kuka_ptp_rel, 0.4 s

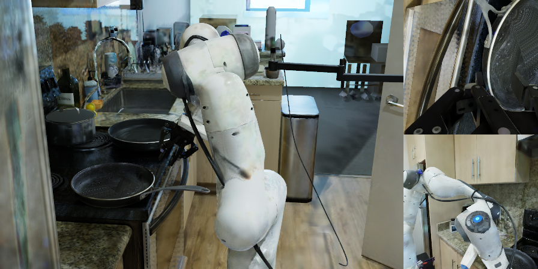R joints -15 17 -58 -117 54 116 -30, 499 315 172, -17 51 -84, -26 80 54, 39. Camera -982 -54 813, 93 16 -34, 17 -99 0

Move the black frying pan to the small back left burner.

PTP_REL {A1 -2.23, A2 6.02, A3 4.30, A4 1.33, A5 6.26, A6 1.36, A7 -2.68}
GRIP(39.2)
